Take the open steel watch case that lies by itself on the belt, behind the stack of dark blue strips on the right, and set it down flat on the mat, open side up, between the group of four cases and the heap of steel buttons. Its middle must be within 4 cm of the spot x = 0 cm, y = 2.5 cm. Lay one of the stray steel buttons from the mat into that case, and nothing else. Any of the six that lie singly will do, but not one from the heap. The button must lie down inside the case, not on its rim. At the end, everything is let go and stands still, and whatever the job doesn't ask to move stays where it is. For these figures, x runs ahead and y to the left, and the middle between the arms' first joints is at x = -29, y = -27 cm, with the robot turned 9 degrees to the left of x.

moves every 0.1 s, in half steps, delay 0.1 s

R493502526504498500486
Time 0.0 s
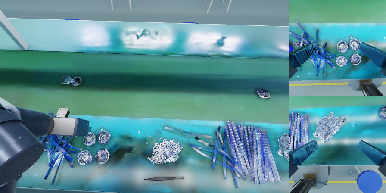C560 R654629267500595532600502492092e683609211 L442631294502596527600500495092e418610238

R486506553510496500486 L500496504
R478510589516492499495e511488512 L502496502
R473514615520490501500e505488518 L502498502
R474512625522490501500
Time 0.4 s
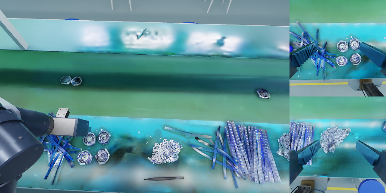C560 R650631281499592540600503496079e683608214 L442631294501596527600500495092e418610238

R470514627522490499500
R468514630522488499500
R468512630522488501500
R470512627522490501500
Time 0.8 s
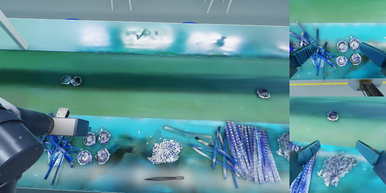C560 R644633309495584554600502505078e680607220 L442631294501596527600500495092e418610238

R470512625522490499500
R475510603520490499500
R480508581518492501500
R485526561510496502500e499486520
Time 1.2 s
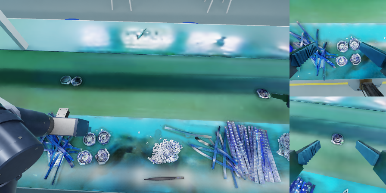C560 R638635333491575566599501513078e675605226 L442631294502596527600500495092e418610238

R488540549e499484522
R495540532
R495532518
R496526508
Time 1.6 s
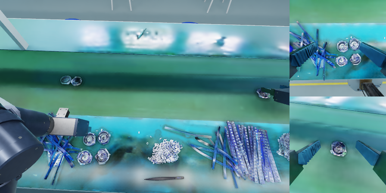C560 R635642342490573568599500514078e674604230 L442631294502596527600500495092e418610238

R500522504e508494502
R500520500e512492499
R504518498
R502510498
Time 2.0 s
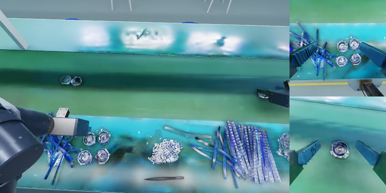C560 R634646343490573568599500515078e674603230 L442631294502596527600500495092e418610238

R502504498
R502504498
R502504498
hold
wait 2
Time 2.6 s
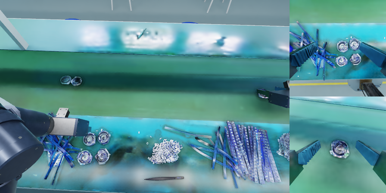C560 R635647343490573568599500515078e674603230 L442631294502596527600500495092e418610238

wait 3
R504516506
R511530512
R508528508
R502520502
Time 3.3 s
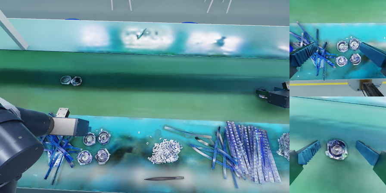C560 R637650345490573568599500514078e674603229 L442631294502596527600500495092e418610238

R498514500
R500512500e508492504
R500506500e508492504
hold
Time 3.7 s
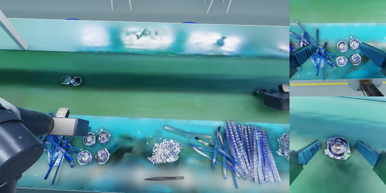C560 R636654344490573568599500515078e674603229 L442631294502596527600500495092e418610238

hold
hold
R500500500500500500460
R500500500500500500460
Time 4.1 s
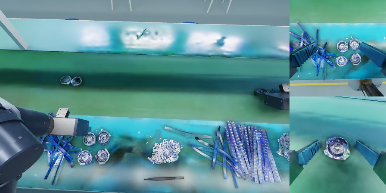C560 R636654344490573568599500515070e675603229 L442631294502596527600500495092e418610238

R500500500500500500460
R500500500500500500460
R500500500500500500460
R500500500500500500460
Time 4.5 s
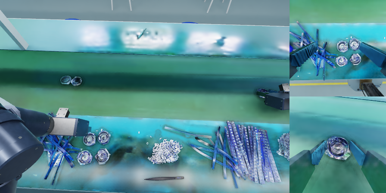C560 R636654344490573568599500515050e675603229 L442631294502596527600500495092e418610238

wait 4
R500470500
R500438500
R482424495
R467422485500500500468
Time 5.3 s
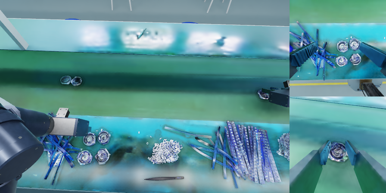C560 R636646344490573568599500514022e676601231 L442631294502596527600500495092e418610238

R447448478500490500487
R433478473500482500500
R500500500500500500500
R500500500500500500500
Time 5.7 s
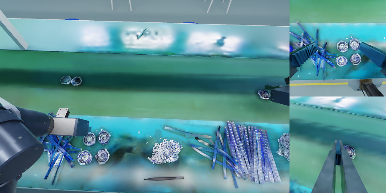C560 R627637340486573567598500520000e675600233 L442631294502596527600500495092e418610238

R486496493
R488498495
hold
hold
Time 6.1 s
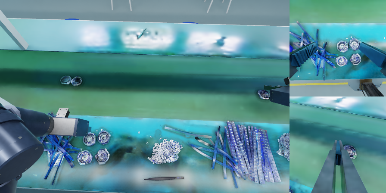C560 R626636340486573567598500521000e674600233 L442631294502596527600500495092e418610238

hold
R504502502500512500540
R508506504500526500540
R512510503500540500540
R516512503500550498540
R516512505500554498528
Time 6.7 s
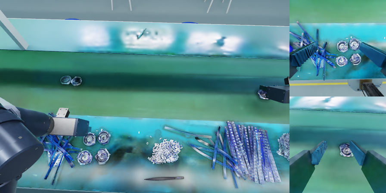C560 R629638341502573568600501497060e667602235 L442631294502596527600500495092e418610238

R516512505500556500508
R514510503500554500500
R514510503500552498500
R510506504500542498500
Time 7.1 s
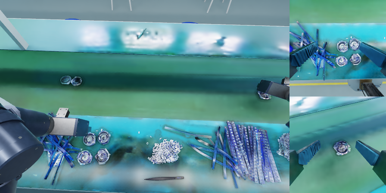C560 R633641341530573561590501456078e652602240 L442631294502596527600500495092e418610238

R506502504500530498500
R516510505500514500500
R522516509
R520516507
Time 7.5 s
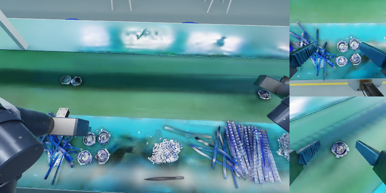C560 R636643343540573555581500441078e644599244 L442631294502596527600500495092e418610238

R508514502
R502516500
R500516500
R500508500
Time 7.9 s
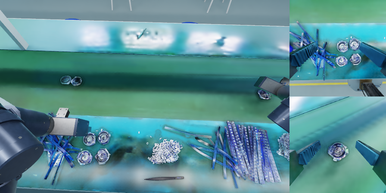C560 R638646343540573555581500441078e645599244 L442631294502596527600500495092e418610238

hold
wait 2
R500516498500504500500
R500530498500508500500
R498528498
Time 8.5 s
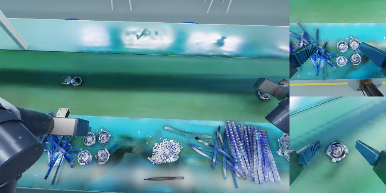C560 R638649343542573554579500439078e644600243 L442631294502596527600500495092e418610238

R498520500
R500514500
R500510500
R500506500
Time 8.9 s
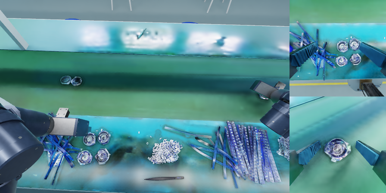C560 R638653343542573554578500438078e643600243 L442631294502596527600500495092e418610238

hold
hold
hold
hold
R500502500
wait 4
R500500500500498500460
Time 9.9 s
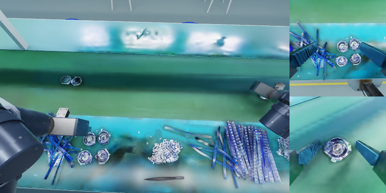C560 R638654343542573554578500438078e642600243 L442631294502596527600500495092e418610238

R500500500500500500460
R498500500500500500460
R498500500500500500460
R500500500500500500460
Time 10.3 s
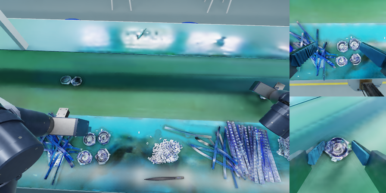C560 R638654343542573554579500438058e642600243 L442631294502596527600500495092e418610238

R500500500500500500460
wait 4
R500488500
R500476500
R500484500
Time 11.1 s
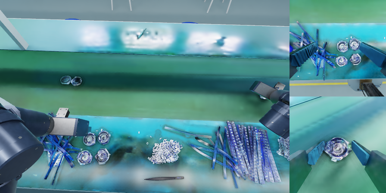C560 R638652343542573554578500438058e642600243 L442631294502596527600500495092e418610238

R500496500
hold
hold
R500468500
R500436500
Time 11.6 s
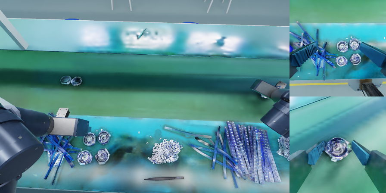C560 R637650343542573554578500438058e643599244 L442631294502596527600500495092e418610238

R484424495
R467424487
R463452486500492500490
R465480486500484500490
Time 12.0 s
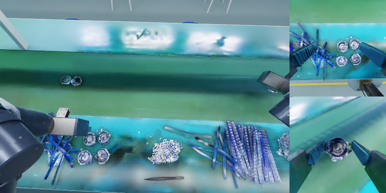C560 R633635341542573554579500439058e642597246 L442631294502596527600500495092e418610238

R449496476500476500490
R429500469500470500490
R402506458500464500490
R386506449500462500490
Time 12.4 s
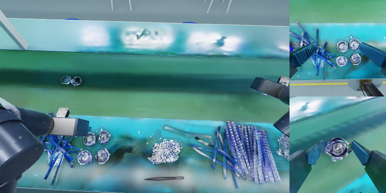C560 R620634336530573561590500456058e643600243 L442631294502596527600500495092e418610238

R379506445500460500490
R378506447500460500490
R378506447500460502490
R378506447500460502490
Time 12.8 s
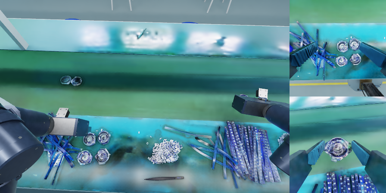C560 R595635325511573568599500484058e639605238 L442631294502596527600500495092e418610238

R378506447500460500490
R377506445500460500490
R377504445500460500490
R377504445500460500490
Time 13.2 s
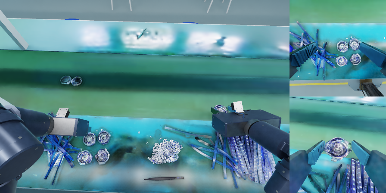C560 R569636314491572568599499514058e634607235 L442631294502596527600500495092e418610238

R377504445498460500490
R378504447498460500490
R378504447500460502490
R377504445500460502490
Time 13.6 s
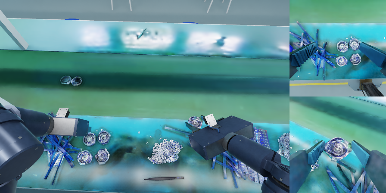C560 R543637302471573562590500543058e627605235 L442631294502596527600500495092e418610238

R377504445500460500490
R377502445500460500490
R377502445500462502490
R377502445500462502490
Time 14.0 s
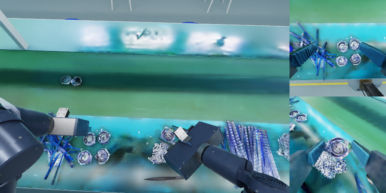C560 R517638290454573550573500568058e617601236 L442631294502596527600500495092e418610238

R392502451500464500490e451456516
R406500458500468500490e455452518
R435504473500476500490
R453506480500484502490
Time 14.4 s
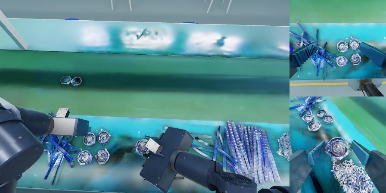C560 R495639281443573537554499584058e607593237 L442631294502596527600500495092e418610238

R455530484500492500490
R449552486e453478482
R459550488e461480486
R474540495
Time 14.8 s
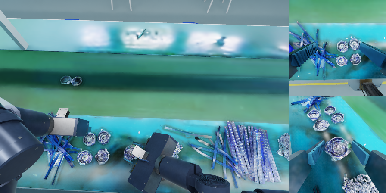C560 R486647278441573534549499587058e600590235 L442631294502596527600500495092e418610238

R486530497
R494520496
R498510498
Re502494508
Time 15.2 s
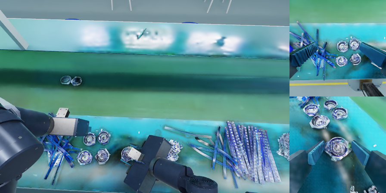C560 R483652278441573534550499587058e596589232 L442631294502596527600500495092e418610238

Re502494508
hold
hold
hold
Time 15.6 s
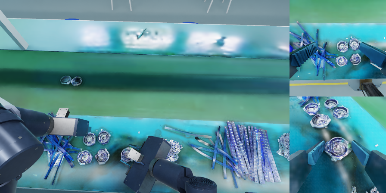C560 R483653277441573534549499587058e596588233 L442631294502596527600500495092e418610238

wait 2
R500500500500500500516
R500500500500500500516
R500500500500500500511
hold
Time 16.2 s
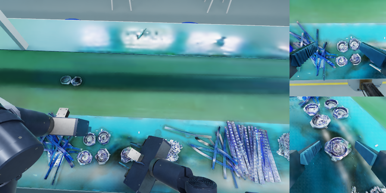C560 R483653277441573534549499587074e596588233 L442631294502596527600500495092e418610238

hold
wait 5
R508470498 L500500500500500500460
R516442495 L500500500500500500460
R544438504500502500500 L516504501498514502460
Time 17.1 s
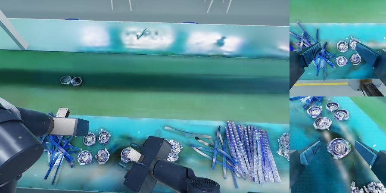C560 R484649276441573534549500587074e599588235 L442631294502596527600500495065e418610238

R569442511500506500500 L534508502496530504462e469478515
R601462522500510500500 L556510503492550508476e465466530
R619478527500510500500 L568514505490564510492
R630488532500512498500 L578514507492570510500
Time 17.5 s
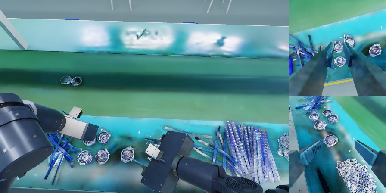C560 R500638278442573536553500585074e614591243 L451633295505597522594503466020e415606242

R629486528500512500500 L582514506490572510500
R629488528502512500500 L582514506490572510500e515452557
R629488530500512500500 L582514506490570510500e523450559
R629486528500512500500 L580514506491570512500
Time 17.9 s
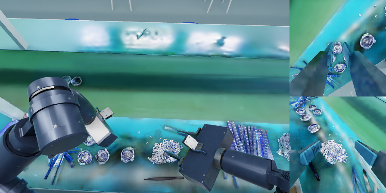C560 R527634284445573541560500580074e636595246 L469636296506599512562505422019e419598253

R629486528500512498500 L584512508490572510500
R623488527500512498500 L574510507492564510500
R615488523500512500500e589508472 L564510507494556508500
R589492518500508500500e565508473 L544510504494542506500
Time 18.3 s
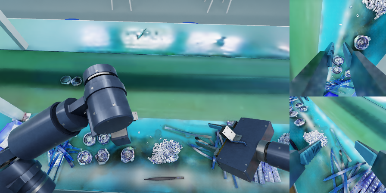C560 R553631290449573546567500575074e657597244 L484640297501600503516503401019e429590262

R563496513500506500500 L528508503496528504500e544504504
R530498505 L530526503498514502500e546522490
R510500502 L540544502
L528538501
